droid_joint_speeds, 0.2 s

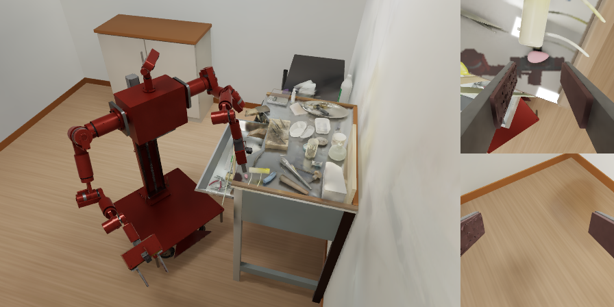R joints 112 -78 -84 -78 16 53 -10, 611 -405 -232, 75 0 -66, 0 -100 1, 94. L joints -24 109 25 -28 -118 97 -95, 580 151 72, 12 15 -98, 79 -61 0, 40. Torso joints 560. Base. Head 47 37. Camera 1383 -651 1142, -56 50 -66, 67 75 0

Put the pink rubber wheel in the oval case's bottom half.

[0.00, 0.00, 0.00, 0.00, 0.00, 0.00, 0.00, 0.00, 0.06, -0.13, 0.00, -0.29, 0.04, -0.16, -0.14, 0.57, 0.000, 0.000, 0.000, 0.00, 0.00, 0.00]
